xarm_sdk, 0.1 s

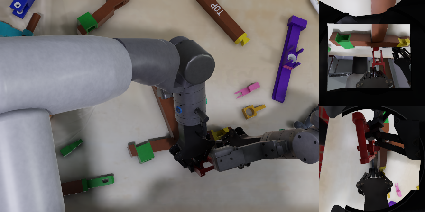R 288 -104 22, 6 37 -93, 94 29 17, 14. L 238 -13 98, -61 -25 -75, 38 -93 0, 5. Camera 178 198 848, 24 -18 -96, 1 -98 18
right.set_servo_cartesian([287.6, -104.1, 22.3, 169.3, -19.4, 110.9])
right.set_gripper_position(168)
left.set_servo_cartesian([238.1, -13.5, 97.8, 179.8, 41.5, 21.9])
left.set_gripper_position(58)

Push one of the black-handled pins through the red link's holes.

right.set_servo_cartesian([287.7, -104.4, 21.5, 169.4, -19.3, 110.8])
right.set_gripper_position(0)
left.set_servo_cartesian([238.1, -13.6, 97.4, 179.7, 41.5, 21.9])
left.set_gripper_position(0)
